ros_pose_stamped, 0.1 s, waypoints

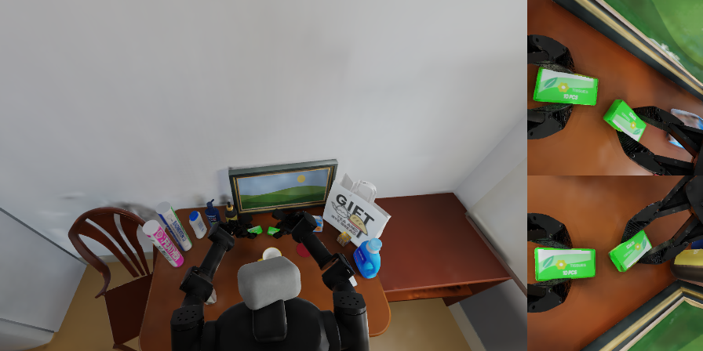R 587 -77 16, 23 48 -85, 93 -37 5, 40. L 606 46 13, 30 -57 -76, -93 -35 -11, 40. Camera -98 2 1296, 67 -3 -74, -7 -100 -3
right_pose: {position: {x: 0.5870, y: -0.0766, z: 0.0156}, orientation: {x: -0.791, y: -0.545, z: -0.242, w: 0.137}}
right_gripper: {position: 0.0396}
left_pose: {position: {x: 0.6059, y: 0.0460, z: 0.0128}, orientation: {x: 0.760, y: -0.550, z: 0.310, w: 0.153}}
left_gripper: {position: 0.0405}

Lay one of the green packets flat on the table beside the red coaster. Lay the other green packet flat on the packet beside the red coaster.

right_pose: {position: {x: 0.5769, y: -0.0846, z: 0.0376}, orientation: {x: -0.789, y: -0.547, z: -0.244, w: 0.137}}
right_gripper: {position: 0.0000}
left_pose: {position: {x: 0.6052, y: 0.0461, z: 0.0118}, orientation: {x: 0.761, y: -0.550, z: 0.308, w: 0.153}}
left_gripper: {position: 0.0000}
